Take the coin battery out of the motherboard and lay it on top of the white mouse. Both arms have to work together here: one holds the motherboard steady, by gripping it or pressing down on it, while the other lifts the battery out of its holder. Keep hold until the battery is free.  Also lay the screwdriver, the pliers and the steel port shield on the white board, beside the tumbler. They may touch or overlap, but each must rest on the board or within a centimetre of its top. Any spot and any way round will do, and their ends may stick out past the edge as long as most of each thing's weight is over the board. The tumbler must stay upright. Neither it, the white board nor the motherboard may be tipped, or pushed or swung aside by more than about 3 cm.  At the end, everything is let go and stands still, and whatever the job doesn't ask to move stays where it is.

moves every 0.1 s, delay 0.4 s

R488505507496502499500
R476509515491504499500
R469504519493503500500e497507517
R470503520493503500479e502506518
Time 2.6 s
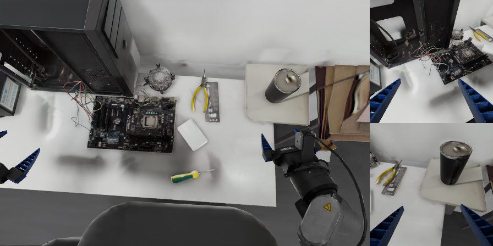C576 R574692291483557580598502519101e553653179 L394663280536558573589502454101e401639177

R470508518491502498479
R466506522491502499488
R465507522491504500500
R465507522491504500500e497505534
R465507522491503500500e501503536
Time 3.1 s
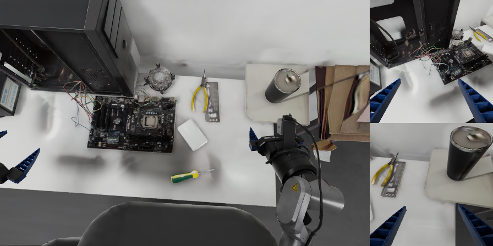C576 R565697297491569571599503511087e550656187 L394663280536558573589502454101e401639177

R480504514495500498500
R479504514495501499500
R475509515491504499500e512498535
R465507521490504500500e528494547
R471507521491502497500
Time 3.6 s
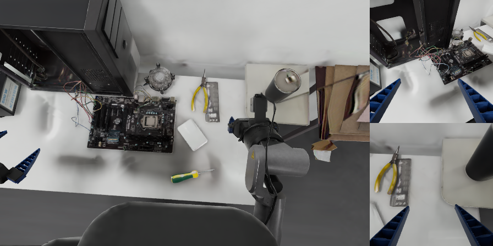C576 R550702307496580560600503503081e547659204 L394663280536558573589502454101e401639177

R471508522491502497500
R468508521490503498500e493484551
R469507521490503498500
R471506520491503498500
R474505517492503498500
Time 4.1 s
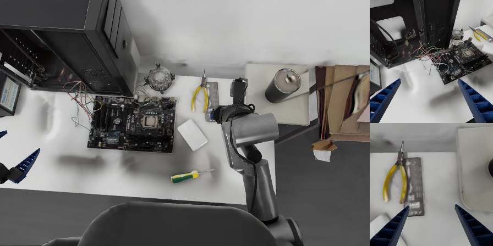C576 R537707315501589546600502495081e550656222 L394663280536558573589502454101e401639177

R480503514494503499500e492478534
R485502512495502499500e498479529
R491502510496501498500
R490502508497501499500
R489501506498501500500
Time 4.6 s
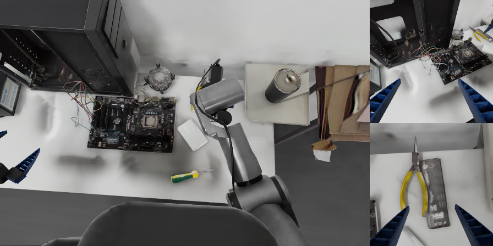C576 R523711323505595530599499488081e543648243 L394663280536558573589502454101e401639177

R492501505498501500500e500485516
R493501504e503485515
R500500506499500498500
R497500504
R495500503498501500500
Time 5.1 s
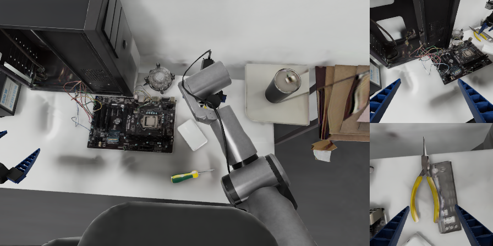C576 R517713327506597523599497486081e539640253 L394663280536558573589502454101e401639177

R494501503e496485512
R496499503e501488510
R503498503
hold
hold
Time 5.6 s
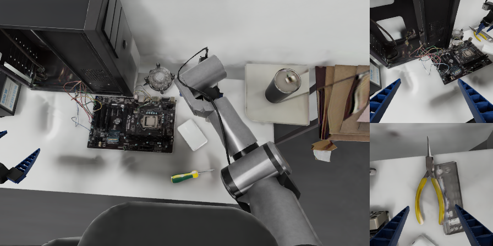C576 R515714328507598520599496484081e539634258 L394663280536558573589502454101e401639177

hold
R499506501
R499511502
R500512500
R500506500
R500505499e498493505
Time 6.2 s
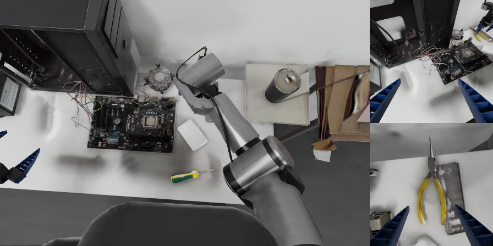C576 R515714329507598520599496484081e539632260 L394663280536558573589502454101e401639177

R499505500e498492505
R504505502e495493504
R502505501
R500505500
R499505499
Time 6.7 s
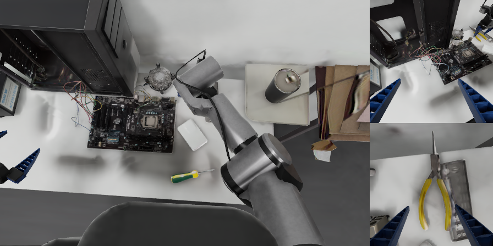C576 R514718329506598520599497484081e537631261 L394663280536558573589502454101e401639177

R499504499
R499503500e495494503
R499502500499500499460e496494503
R501501499500500499460
R498501498500500500460
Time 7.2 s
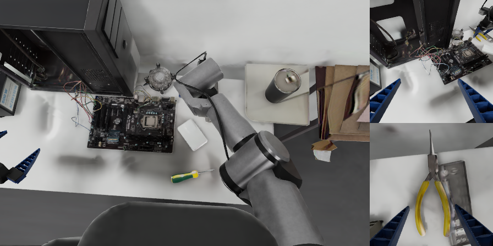C576 R515721329507598520599496484081e536629262 L394663280536558573589502454101e401639177

R500502498499500500460
R501502499499500500460
R501501498500500500460
R501502498
R501502498
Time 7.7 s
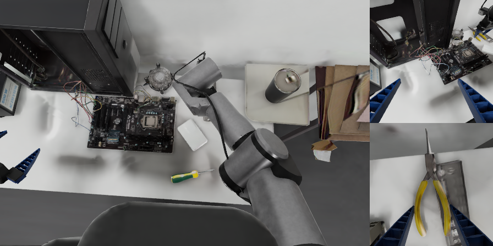C576 R515721330508598520599495484062e536628262 L394663280536558573589502454101e401639177

R501501499
R501501499
R501501499
R501501499
R501501499
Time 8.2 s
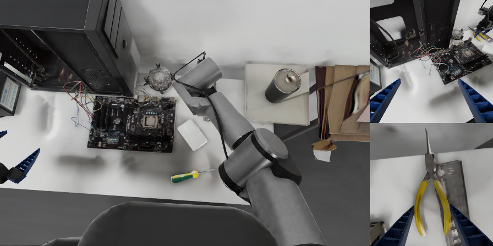C576 R515721330508598520599495484062e536628263 L394663280536558573589502454101e401639177

R501501499
R501501499
R501501499
R501501499
R501501499
R501501499
R499489498
R498476498
R507473495
R517478488
R527490481
R528496479501500501490
R529499477e543509483
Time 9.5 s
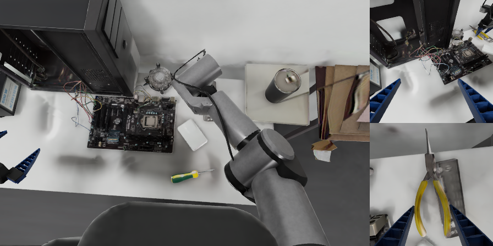C576 R515716328508598519599495484062e541629262 L394663280536558573589502454101e401639177

R529499477e540506483
R530499477
R528499476
R528499476500500501490
R528498476
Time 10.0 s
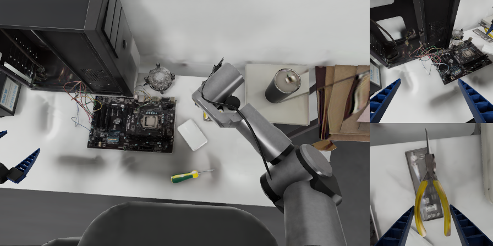C576 R528712318507598520599496484062e561635255 L394663280536558573589502454101e401639177

R530498477
R529498477
R529499477
R529499478501500501490
R530498479
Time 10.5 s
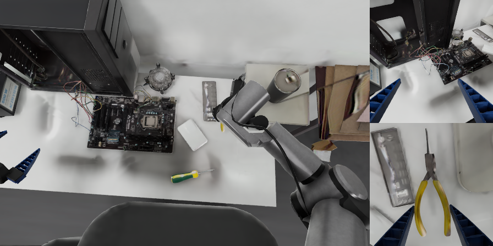C576 R542712306506598519599497484062e577637244 L394663280536558573589502454101e401639177

R531498479
R531498480
R532498482
R534498485500500501490
R534498487
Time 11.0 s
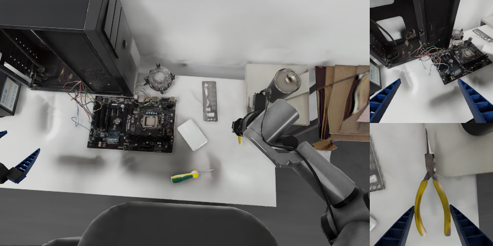C576 R557712295506598520599498484062e591634232 L394663280536558573589502454101e401639177

R536497493
R536497498
R537498502
R535498509
R532498517501500500490
